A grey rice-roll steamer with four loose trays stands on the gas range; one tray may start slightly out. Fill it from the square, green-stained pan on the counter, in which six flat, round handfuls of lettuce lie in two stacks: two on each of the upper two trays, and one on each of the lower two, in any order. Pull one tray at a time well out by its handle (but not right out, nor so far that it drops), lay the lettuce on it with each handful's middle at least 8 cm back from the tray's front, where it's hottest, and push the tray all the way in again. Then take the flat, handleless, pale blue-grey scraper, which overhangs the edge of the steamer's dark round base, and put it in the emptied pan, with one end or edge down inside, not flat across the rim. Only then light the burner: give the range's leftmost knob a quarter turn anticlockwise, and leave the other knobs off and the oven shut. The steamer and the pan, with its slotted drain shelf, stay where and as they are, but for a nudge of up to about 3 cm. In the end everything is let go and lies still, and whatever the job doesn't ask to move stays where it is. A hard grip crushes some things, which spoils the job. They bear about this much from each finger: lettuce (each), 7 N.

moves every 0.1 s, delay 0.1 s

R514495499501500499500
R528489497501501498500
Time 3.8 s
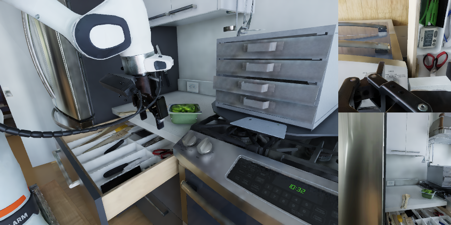C519 R482555377506599514436493577088e383448309

R542484496502501497500
R538486497
R542486497502500497500
R545486497502500496500
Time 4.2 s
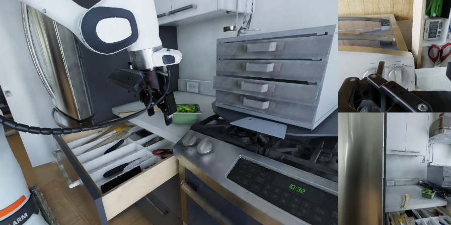C519 R489551376508598516438493578088e386447310

R550483497503500496500
R540487498503500497500
R541486499504500496500
R544485500505500495500
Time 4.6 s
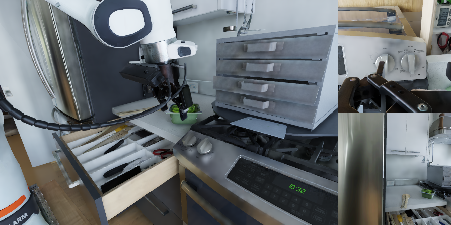C519 R500547374512598518438493578088e391446313

R549482500506500493500
R539486501504500495500
R540486501505500494500
R543485502506500492500
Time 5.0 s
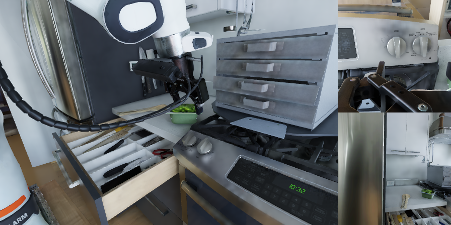C519 R513543373518596522438493579088e395445315

R549482501507500491500
R539486500505500493500
R541485499505500492500
R544484500505501490500
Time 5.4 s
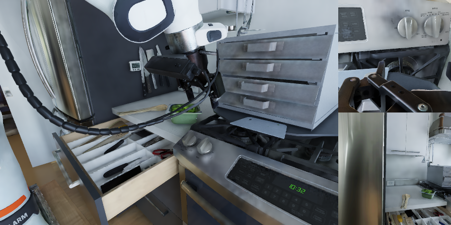C519 R524539372526592528439494579088e399445317

R546482500506501488500
R539486500505501490500
R535487500504500491500
R531488500504500491500
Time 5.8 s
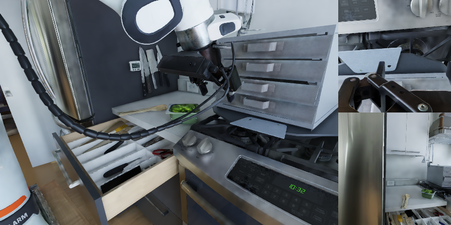C519 R533535372535588532440495580088e402445318

R529489500503500491500
R526490500503500492500
R522491500502500493500
R520492501502500494500
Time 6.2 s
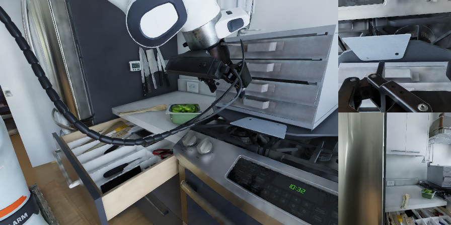C519 R540532371542584535440497580088e405445319

R518492501501500495500
R517493500501500495500
R517493500501500495500
R516493500502500495500
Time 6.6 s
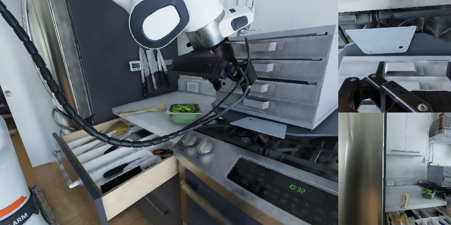C519 R543531371545582535440498580088e406445320

R513494500501500496500
R511495500
R509496501
R508496501
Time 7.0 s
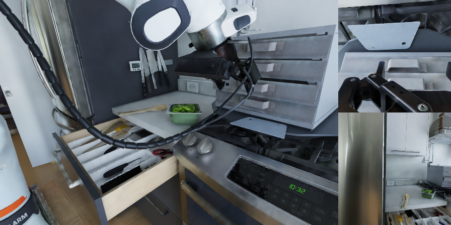C519 R545531371547581536440499580088e407445321

R507496501
R507496500
R506497500
R504498500
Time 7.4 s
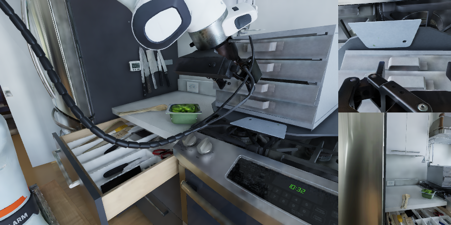C519 R546530371548580536440500580088e407445321

R502500500
hold
hold
hold
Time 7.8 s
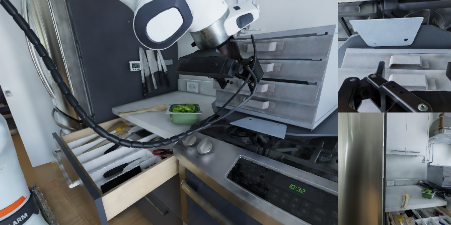C519 R547530371548580536440500580088e408445322

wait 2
R511502508
R520504515
R526506519
R524507517
R523506515
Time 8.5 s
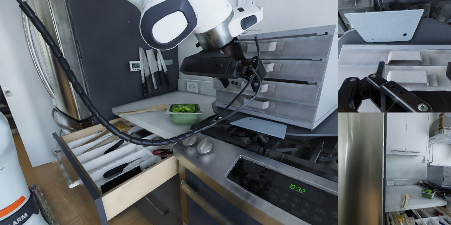C519 R551530375549579537440499580088e411445325

R520504512
R518502509
R515501508
R512501507
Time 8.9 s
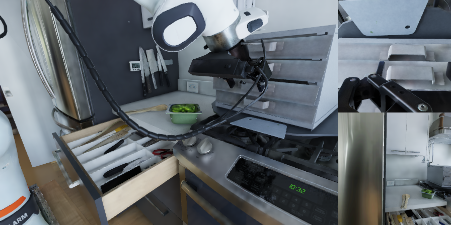C519 R557531379550579536441501580088e416446332

R509501507
R508501506
R507501506
R506501505
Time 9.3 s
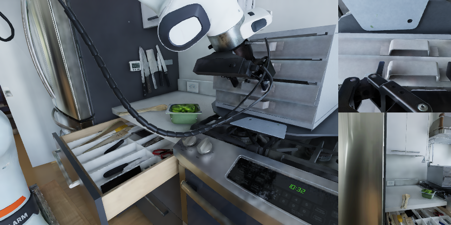C519 R560531381550579536441501581088e419447335

R504501504
R502502502
R500502501
R499502501500499503500
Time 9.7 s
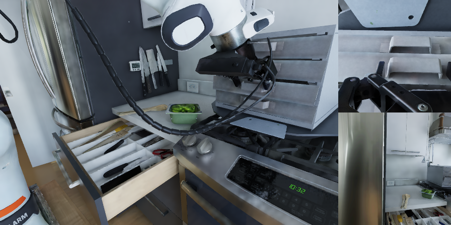C519 R561531382550579535441501581088e420448337

R498501501500499503500
R498501500
hold
hold
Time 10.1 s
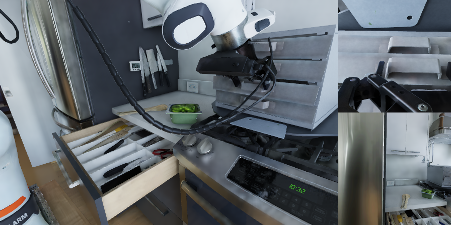C519 R561531382548580536440500580088e420448337

hold
hold
hold
R500500499500500500472
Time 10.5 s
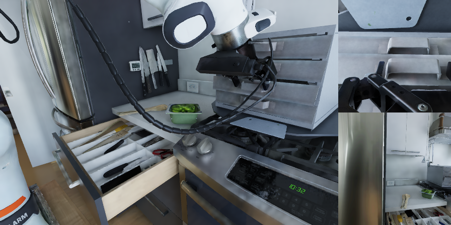C519 R561531382548580536440500580088e420448337

R500500499500500500472
R500500499500500500475
R499500500500500500484
R487500491500500500485
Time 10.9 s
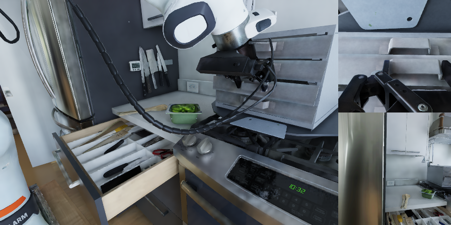C519 R561532382548580536440500580075e420448336

R475499482500500500485
R471499479
R461499473
R455499470
R458499474
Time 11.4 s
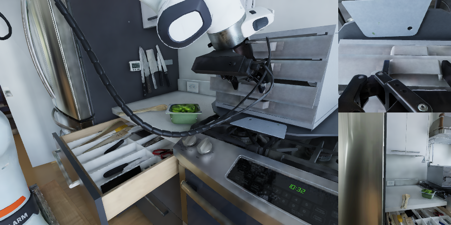C519 R555532376546582535440500580075e415446331

R456499472502501498490
R457499473502501498490
R458498475503501498490
R467498482503501498490
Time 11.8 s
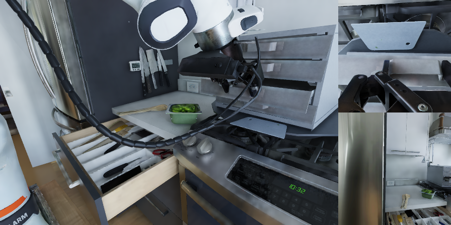C519 R547532369546582535439500580075e409445322

R471498485503501498490
R474498489503502498490
R476498491503502498490
R478498492502502498490
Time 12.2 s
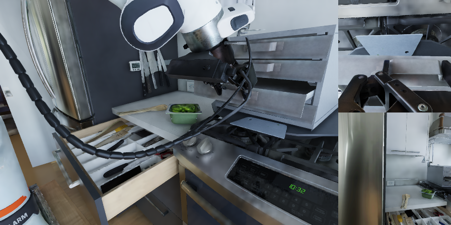C519 R540532364546582535439500579075e402445316

R479498493502501498490
R481498494502501498490
R482498494502501498490
R483498495502501498490
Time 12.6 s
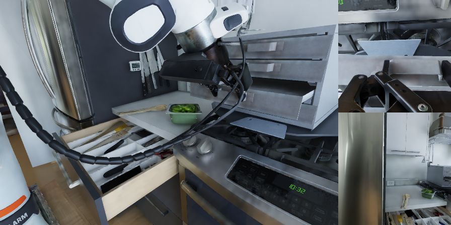C519 R537532362546582535440500580075e398445313

R483498495502501498490
R485498497502501498490
R488498499502501498490
R490498500502501498490
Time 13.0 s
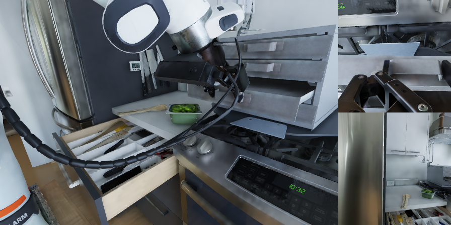C519 R535532360546581535440500580075e396446312

R491498501
R492498502
R492498502
R493498502
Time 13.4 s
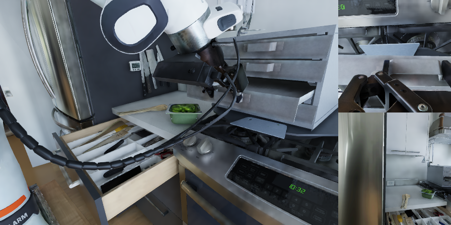C519 R534532360547581535440500580075e395446311

R494497501
R496497501
R498498501
R501498501
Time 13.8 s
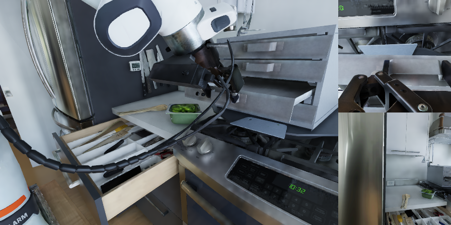C519 R532532360548580536440500580075e394446310

R502498501
R503498501
R503498501
R503498501
R503498501
R503498501
R503498501
R503499501
R502499501
R502500501
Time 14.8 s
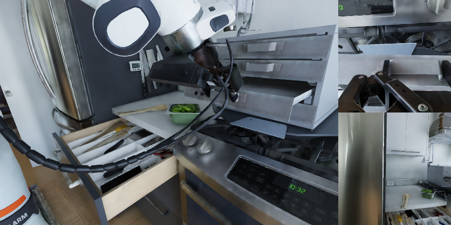C519 R532531361548580536440500580075e393446310

hold
hold
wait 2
R501502500500500501514
R500502500500500501513
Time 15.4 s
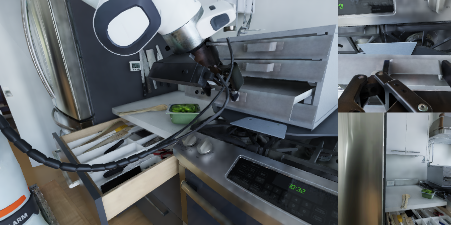C519 R532531361548580536440500580075e393446310

R488502491500500501513
R475503481500500501506
R468505477
R459506492497499504500
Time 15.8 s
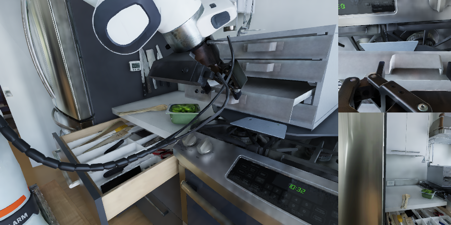C519 R531530358549580535442500581088e391447309

R455506511495499507500
R454507527493500509500
R463508523493500508500
R466511521493501508500
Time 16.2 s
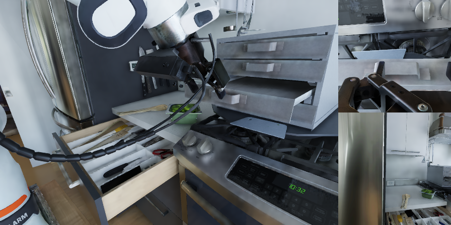C519 R521530365543584533441498581088e385447310

R466512519492502508500
R464511522492503509500
R471509515493502507500
R471507516493502507500
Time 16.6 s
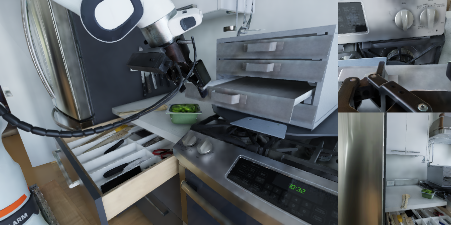C519 R514532374538588529443498582088e383447313

R471506517493503507500
R468506521492504508500
R475505515493503506500
R477506516493504505500
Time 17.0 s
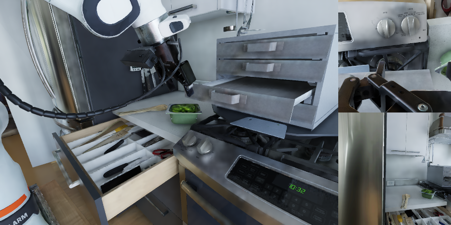C519 R505532385531592524445497584088e382447316

R478508518493505506500
R477510524492506507500
R483510518493504505500
R489512521493505505500
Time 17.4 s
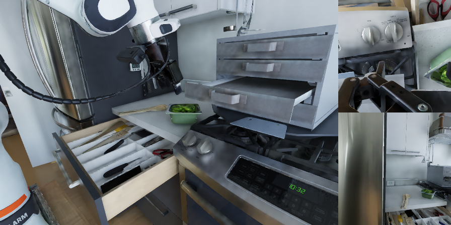C519 R498533393527594520449497586088e382446318

R493514525494506505500
R494516531493507506500
R497514524494505505500
R503516526494506505500
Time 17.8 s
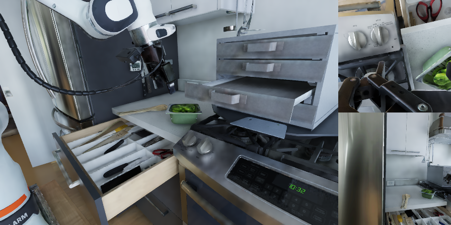C519 R494535404524596515454497589088e386445324

R508517527495507504500
R511519532495508504500
R510517524495507503500
R516518524495507503500
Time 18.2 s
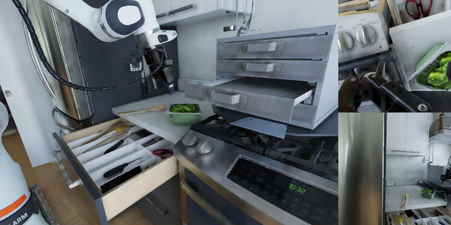C519 R495539415522597513461497592088e394445331

R521519524496508502500
R525520528496509502500
R521517521496507502500
R523519523496507501500
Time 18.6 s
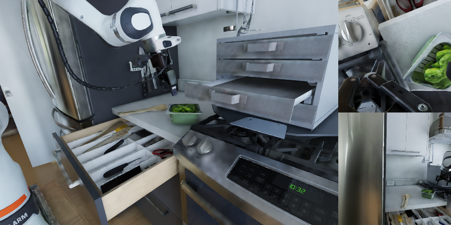C519 R500543425521597510468497595088e404445338

R526519524496508500500
R528520527497509500500
R523517521497507500500
R524518522497507500500
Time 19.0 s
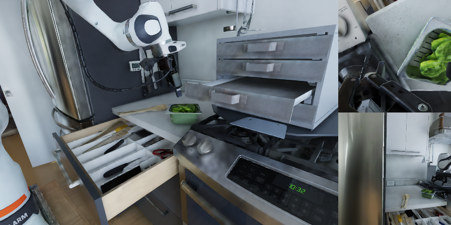C519 R506547434522597509476497597088e414448345

R525518525497508499500
R525519528497509498500
R521517523497508499500
R519517520497507499500
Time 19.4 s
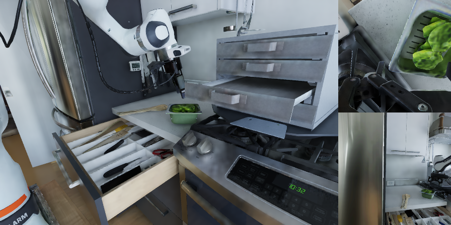C519 R512551443524597507484497599088e422452351

R518514516497507498500
R517512513496506498500
R515511510496505498500
R514510507496504498500
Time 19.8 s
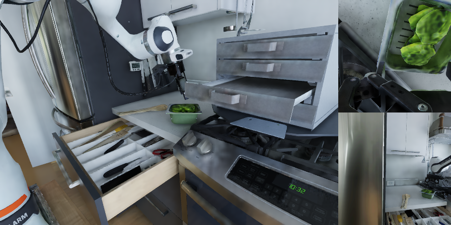C519 R515554450526596506491497599088e428456356

R512509503496503498500
R511508501496503498500
R510507500497503498500
R509507499497503499500
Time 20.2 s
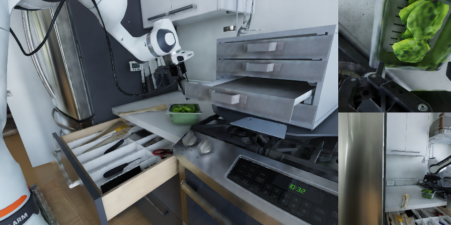C519 R518555453528596505494496600088e431458359

R509507499496502499500
R508507497496502499500
R506506495496501499500
R505505493496500499500
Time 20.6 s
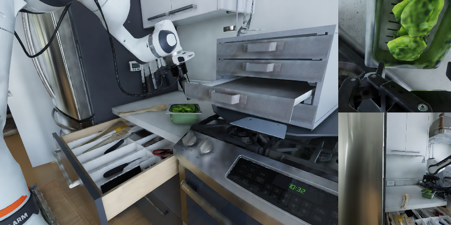C519 R519556455528596505496496600088e432459360

R504504492496500499500
R503504491496500499500
R503504491496500499500
R502504492497500499500
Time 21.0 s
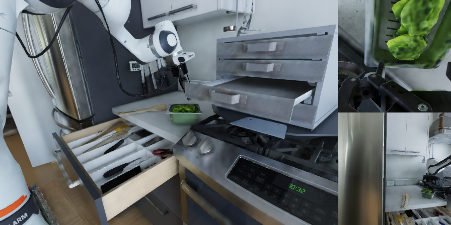C519 R520556454529596503496498600088e432460361

R501503495
R500501497
hold
hold
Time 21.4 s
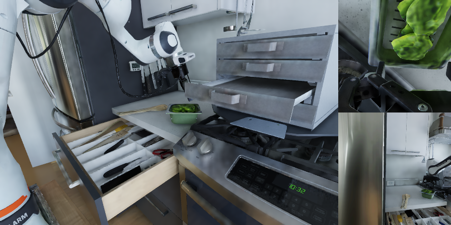C519 R520557453529596501496500600088e432460361

hold
R499508500500499500494
R499515501500499500494
R499520502500499500495
R500521503
R500518504
